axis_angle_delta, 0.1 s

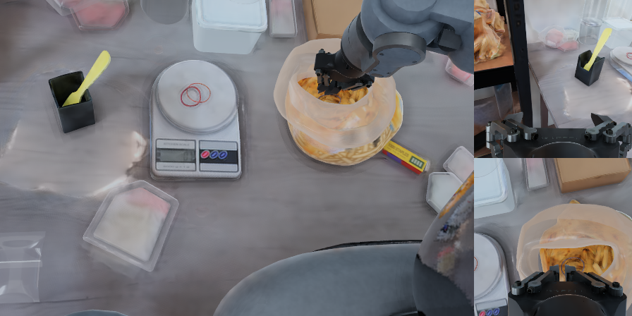R 458 -142 125, 22 -6 -97, -22 -98 1, 9. L 300 446 108, 75 -32 -58, -38 -93 2, 103. Camera 6 195 853, 40 -22 -89, -8 -98 20

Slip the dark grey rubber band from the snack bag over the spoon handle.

right position: -0.2 0.0 -0.7; rotation: -0.44 0.82 -0.36 1.2; gripper: 0.8
